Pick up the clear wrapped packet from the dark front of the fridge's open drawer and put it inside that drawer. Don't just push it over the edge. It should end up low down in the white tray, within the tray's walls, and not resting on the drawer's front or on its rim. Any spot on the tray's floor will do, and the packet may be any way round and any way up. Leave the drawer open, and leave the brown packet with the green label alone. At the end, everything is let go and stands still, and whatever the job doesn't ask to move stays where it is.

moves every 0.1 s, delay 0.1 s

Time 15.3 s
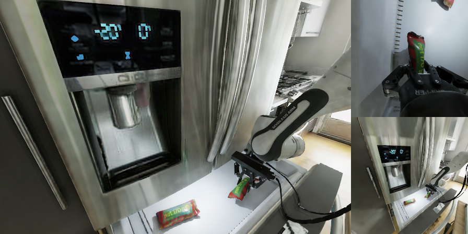C525 R579650378479597490438495578044e633499325

R525518507497503501490
R512524501
R501522501
R496519503
R496511505
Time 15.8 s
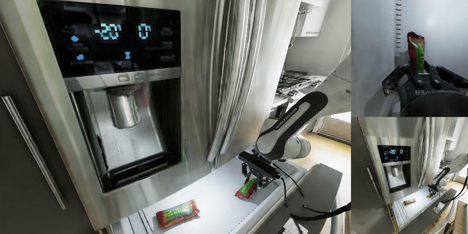C525 R585658379479597488442498582044e636502329

R498505505
R498500505
R499498504
R499498504
R499498503
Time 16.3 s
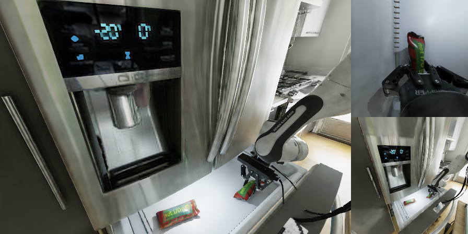C525 R585659380479597488442497581044e636504331

R499498502
hold
hold
hold
hold
